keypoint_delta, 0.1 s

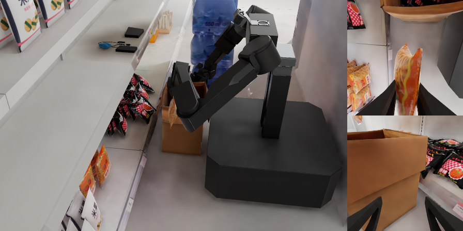R 111 1117 1960, -67 17 -72, -73 1 68, 64. L 10 913 1480, -14 98 12, 98 15 -9, 26. Camera 1371, 0 56 83, 100 0 0

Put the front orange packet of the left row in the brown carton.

R500500500503500497497500503 L513495537503500501512504503
